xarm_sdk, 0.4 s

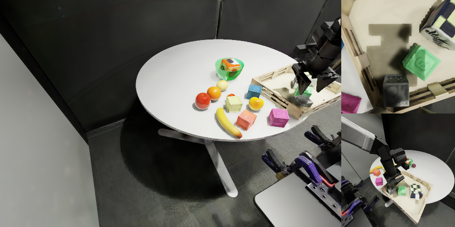R 312 -187 105, 16 -9 -98, -32 -95 3, 67. Camera 37 514 559, 67 -23 -71, -40 -91 -8
arm.set_servo_cartesian([311.7, -187.0, 104.9, 178.0, -10.5, -18.2])
arm.set_gripper_position(771)

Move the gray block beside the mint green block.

arm.set_servo_cartesian([305.0, -182.5, 95.2, 179.1, -9.7, -17.2])
arm.set_gripper_position(774)
